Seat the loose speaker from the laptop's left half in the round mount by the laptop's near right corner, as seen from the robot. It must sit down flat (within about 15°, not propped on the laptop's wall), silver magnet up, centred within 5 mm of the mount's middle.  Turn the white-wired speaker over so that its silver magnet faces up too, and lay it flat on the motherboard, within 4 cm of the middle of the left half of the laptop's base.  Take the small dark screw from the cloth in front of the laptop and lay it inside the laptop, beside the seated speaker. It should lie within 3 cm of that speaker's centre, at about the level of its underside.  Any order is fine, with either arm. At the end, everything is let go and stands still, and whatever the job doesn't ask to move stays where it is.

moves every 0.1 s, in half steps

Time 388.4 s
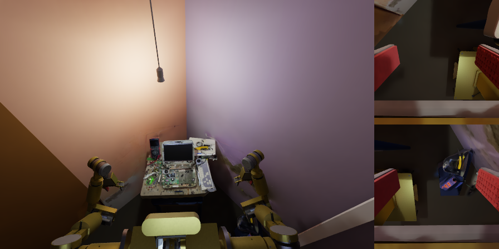C546 R595779377501600500600499505085e607750333 L377781370500600501600500505084e367752325

L515502505503502499490
R502502496 L527504507506504501490
R502502496 L561510515512506498484
L590516524516510498492
L610518528518514499486
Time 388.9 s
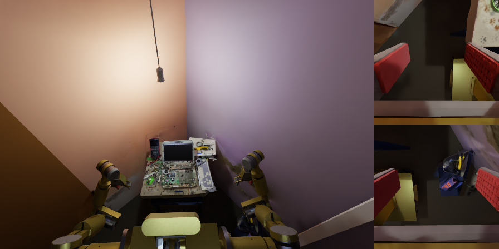C546 R595779377501600500600499505084e607750333 L393782376501599511600499499064e374755325

L620520530520514498491e533520490
L621522528520514498486e532518488
L621522528520516498492
L623520529520516498486
L623522529520514498492
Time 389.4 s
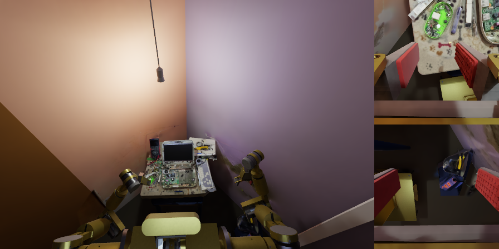C546 R595779377501600500600499505084e607750333 L427787385507595531599498485041e384759323

L623522529520514498486
L621522528520514498492
L606520526518514499493
L599520523518512499500
L569514517512508498500
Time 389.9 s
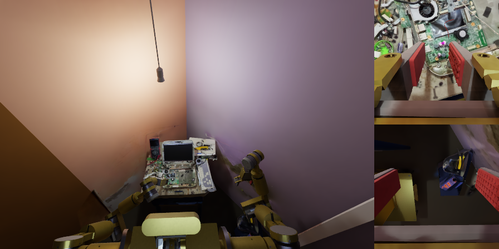C546 R595779377501600500600499505084e607750333 L457791393513587547596500473029e393760321

L543512508506506501500
L515506505e514508487
L500504500e510508487
L496504498
L496504498
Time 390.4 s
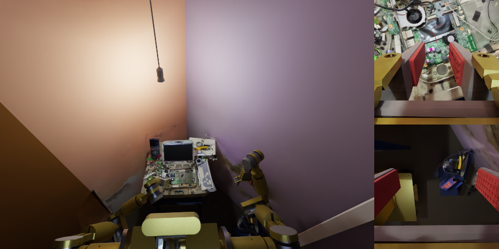C546 R595779377501600500600499505084e607750333 L461792394514586549596500471029e397761320

L494504498
L494504499
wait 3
L504502502502508501500
L507502503504516502500
L511504509506532507500
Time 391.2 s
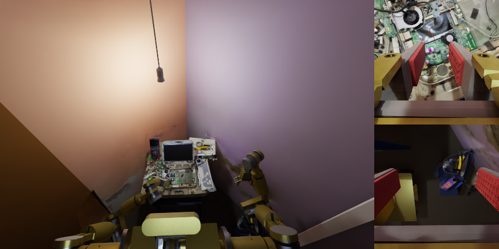C546 R595779377501600500600499505084e607750333 L462793394518586548593502462029e394761320

L516508513509546510500
L519510517510554511500e466498503
L519510517512558512500e471498503
L521510516512558512500
L518512519512560514500
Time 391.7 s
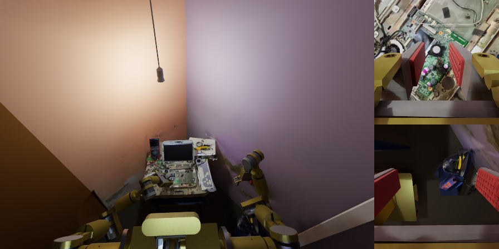C546 R595779377501600500600499505084e607750333 L469796398534583543558518420029e384759323

L515512520510554511500e479484517
L514514517509546508500e494492508
L514520508505530504500
L506522507503516503500
L500518504501506503500
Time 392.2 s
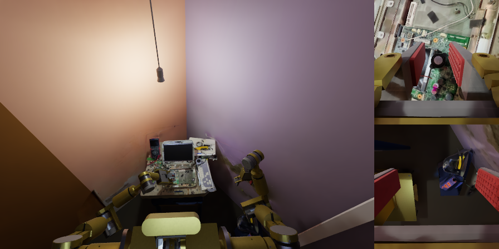C546 R595779377501600500600499505084e607750333 L472800401541583537530526408029e381756326

L499514502e518516484
L500506500e518516484
L502502496
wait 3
L502502501
L500504500
L500508500
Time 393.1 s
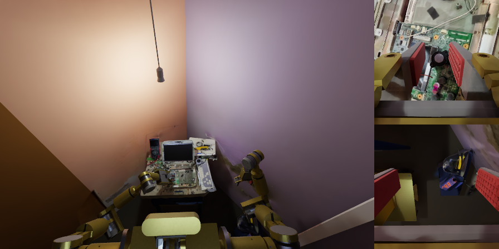C546 R595779377501600500600499505084e607750333 L472802401541583537529526408029e382758324

L502512501e514512487
L500512500502500501500e518514484
L503512499
L503508499
L501506498
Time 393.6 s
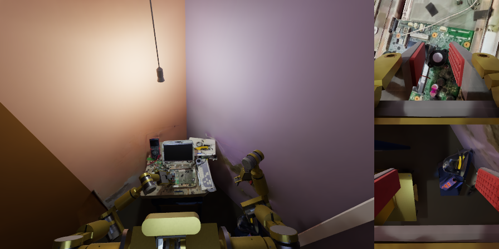C546 R595779377501600500600499505084e607750333 L472804401541583538530527408029e384760321

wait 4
L500502500
L500504500
L500504500
L502506501
L502504501
L500500500
L500500500
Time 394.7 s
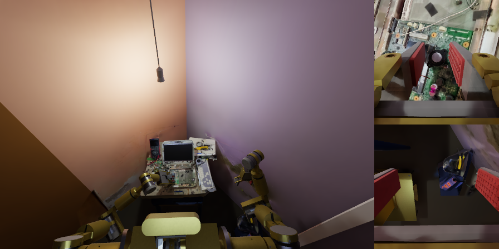C546 R595779377501600500600499505084e607750333 L472804401541583537530527408029e384760321

L500498500
L500494500
L500496500
hold
hold
L502500501500500500495
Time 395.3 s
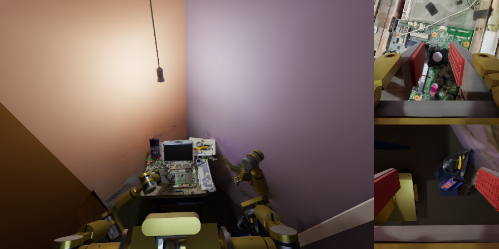C546 R595779377501600500600499505084e607750333 L472804401540584537529527408029e384760321

L501500503500500500495
L500500500500500500492
L500500500500500500492
L500500500500500500492
L500500500500500500492
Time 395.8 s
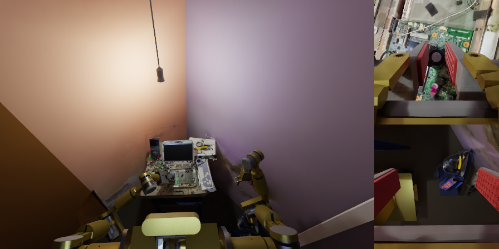C546 R595779377501600500600499505084e607750333 L472804401540584537529527408020e384760322

L500500500500500500495
L499500502500500500495
L500500500500500500506
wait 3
L500496500500500500508
L500494500
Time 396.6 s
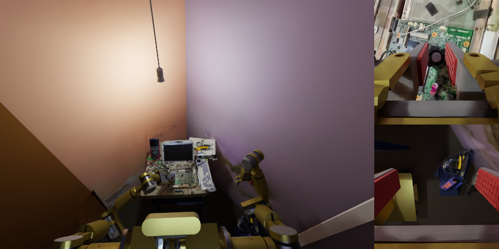C546 R595779377501600500600499505084e607750333 L471804401540584537529527408020e385760322

L510494498
L518492495
L525496493483502493500
L527502492468502488500
L520500498468502488500
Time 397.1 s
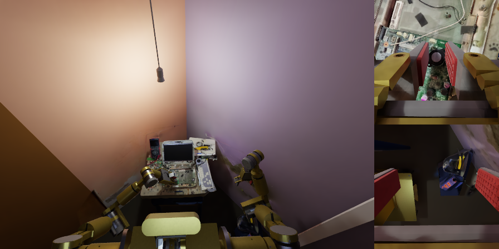C546 R595779377501600500600499505084e607750333 L477803399545586524529511405020e388756326

L516502498472502490500
L509504500485500495500
L504502502
Le485492509
Le485492509
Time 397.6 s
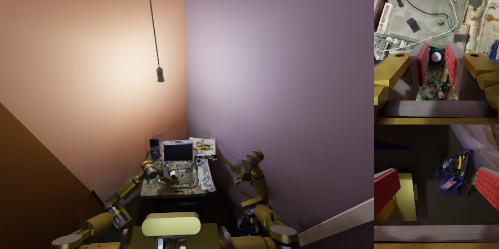C546 R595779377501600500600499505084e607750333 L479804398549586515528501404020e390752331

L495500502
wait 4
L500500500
L500502500
L500502500
L497502501
Le484494506
L497502501e483492508
L497502501502500501514
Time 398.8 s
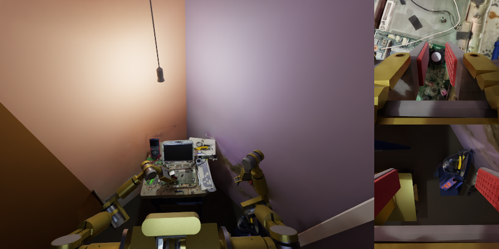C546 R595779377501600500600499505084e607750333 L478804399548586515528501404021e387750332

L500502500500500500508
L498502499500500500505
hold
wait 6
L500502500500502500500
L502502501500504500500
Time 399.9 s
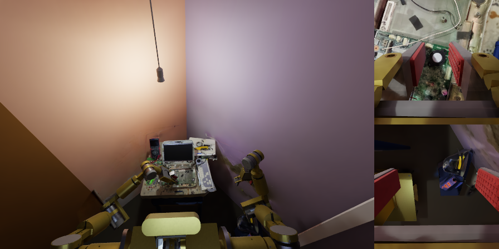C546 R595779377501600500600499505084e607750333 L478804399548586515528501404028e387750332

L503504499498506499500
L503506499497510501500
L502506501499508502500
L501504503500506500500
Le491492507
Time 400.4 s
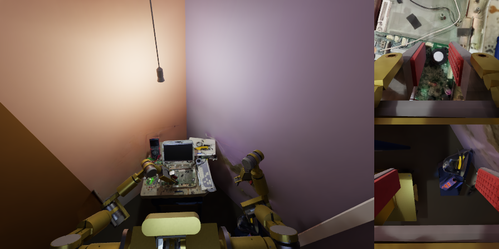C546 R595779377501600500600499505084e607750333 L479805399549586512522501402028e387748334

Le491492507
hold
hold
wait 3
L500500500500500500495
L500500500500500500495
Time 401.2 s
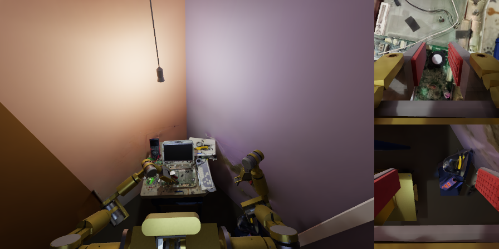C546 R595779377501600500600499505084e607750333 L479805399549586511522501402025e386747334

L500500500500500500492
L500500500500500500492
L500500500500500500492
L500500500500500500492
L500500500500500500495
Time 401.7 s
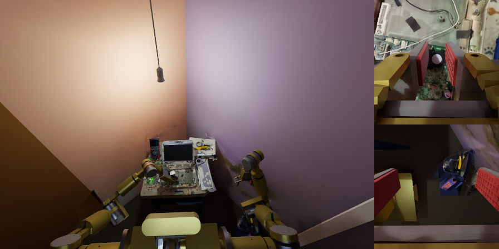C546 R595779377501600500600499505084e607750333 L479805399549586512522501402020e386747334

L500500500500500500495
L500500500500500500506
hold
hold
hold
L500494500
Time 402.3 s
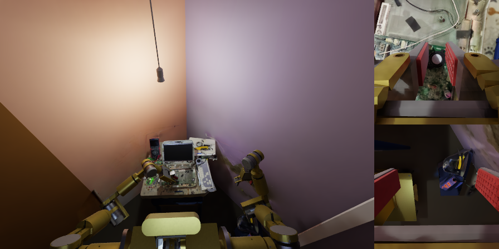C546 R595779377501600500600499505084e607750333 L479805399549586511521501402020e387747335

L500490500
L511476496
L520464494502498501500
L542464490502484501500
L559466484500474500500
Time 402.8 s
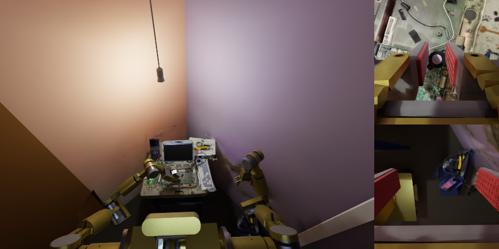C546 R595779377501600500600499505084e607750333 L484798398547587516531501405020e391747335

L571480476501462498500e554518482
L578490477501448498500
L575502473500452500500
L569508476500456500500
L547518483500470500500
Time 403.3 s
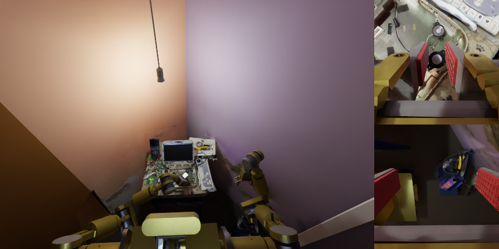C546 R595779377501600500600499505084e607750333 L502797393537586534567500426020e408751328

L529522489500484500500
L511520496500492500500
L506514496
L501508498
hold
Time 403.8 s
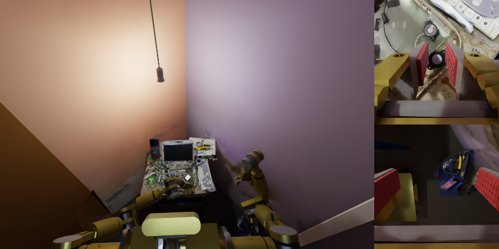C546 R595779377501600500600499505084e607750333 L505801392535586536571500430020e412753325

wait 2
L502500501
L502502501
L502506501
L502510501
L502510501
L503510499
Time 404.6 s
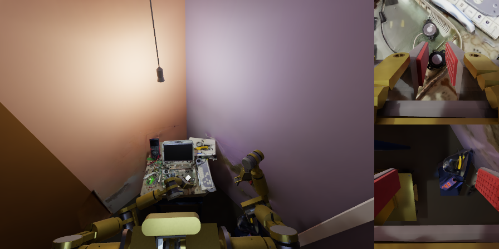C546 R595779377501600500600499505084e607750333 L505803392535586536571500430020e412753325

L503508499
L502506501
hold
hold
hold
hold
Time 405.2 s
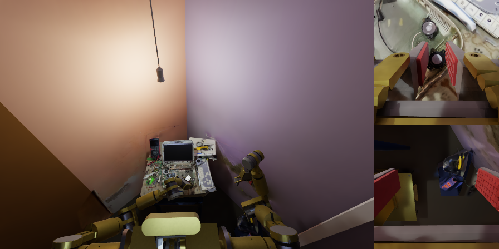C546 R595779377501600500600499505084e606751333 L505804392535586536571500430020e412753325

R486502503 L500500500500500500514
R471506503 L500500500500498500505
R437512503504500500500 L500494500
R410516502506500501500e466512498 L501490498
R390520503506498502500e457512499 L492474499
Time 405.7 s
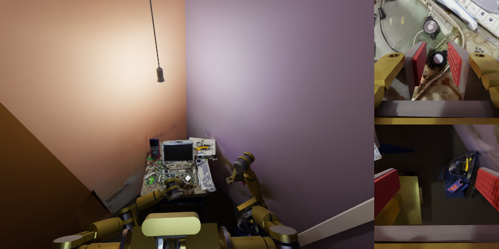C546 R580782377502600503600498504084e599752333 L504803391534587536572501430026e411754325

R383522504506498501500 L485460500
R377522503508500501500 L466448503503504493500
R377522503508498501500 L451444503506508487500
R377524503506498501500 L430456505512518472500
R377524503506500501500e450494505 L421464507518528458500
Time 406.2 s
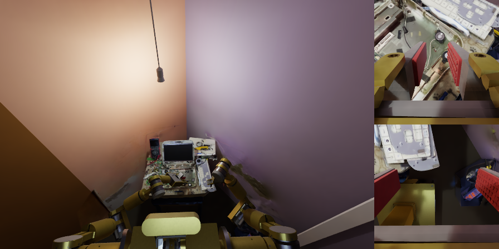C546 R547788379501599510600499503084e582754333 L494789392553576537562495422026e394758323

R377522503506500501500e456490507 L403480508520534448500
R381520503506498501500 L398484510522540440500e300518413
R381520503508498501500 L388490512523540438505e330484435
R385522505508500501500 L404504511517534451505e403476471
R432514501e477482512 L420480520516522453500e459488484
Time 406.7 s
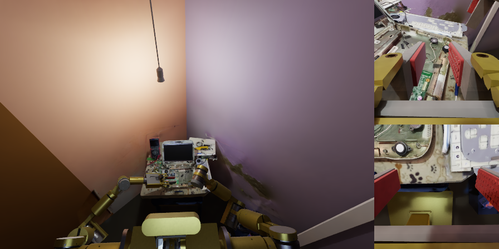C546 R517794380499599517600500503084e568752333 L474786391591537520526489404028e358761310

R443514501503498499500e487480516 L419466526519522447500e506494507
R465510506 L446476518511514465500
R449514502504500502500 L447480516510518463500
R435524504504502502500 L454484506512522466500
R436526503504500500500 L465478515507514473500
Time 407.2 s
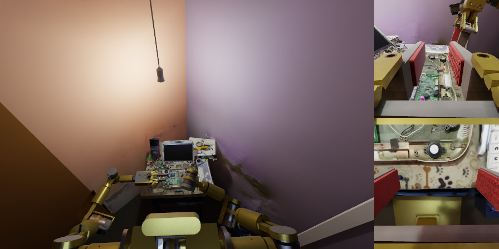C546 R503799381499598520600500503084e563748334 L459783394600504504505496400029e362757317

R455518502 L486490507503508488500
R473510501e491488507 L499494506
R488504502e500490509
hold
hold
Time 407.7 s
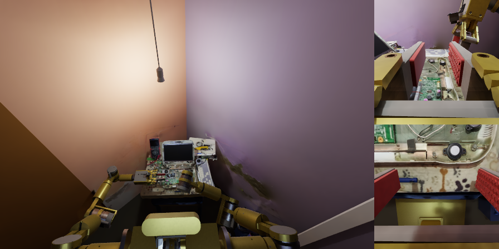C546 R497801382499598521600500503084e560746335 L458782395600501502503497400029e365754323

hold
R497500497498500499475
R494502493496500500475
R488502486491500500460
R484502482487500499477
R478502480483500499469
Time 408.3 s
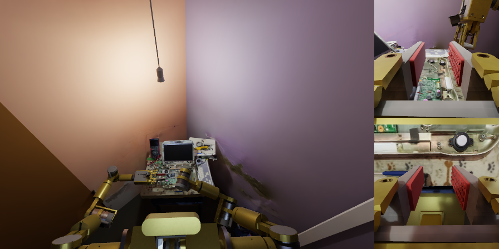C546 R495802378500599513600500503031e557744336 L458782395600501502502497400029e365754323

R477504477480500500481e494458530
R484506482485500500488
R487510486489500500500
R491516490492500499500
R497518497
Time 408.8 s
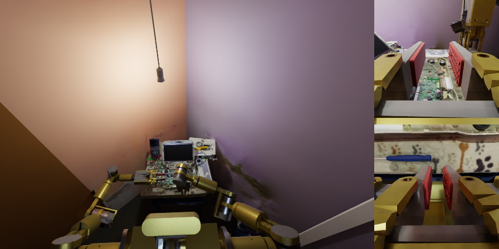C546 R491805374500600501600500503013e556737340 L458782395600501502502497400029e365754323

R500516500
R500512500
R500506500
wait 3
R498502499
R500504500
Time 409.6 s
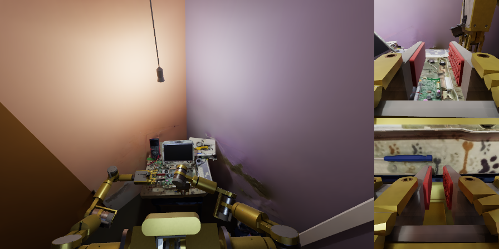C546 R491807374500600501600500503013e556737340 L458782395600501502502497400029e365754323

R500508500
R498512499
R498512499
R500512500
R501508498
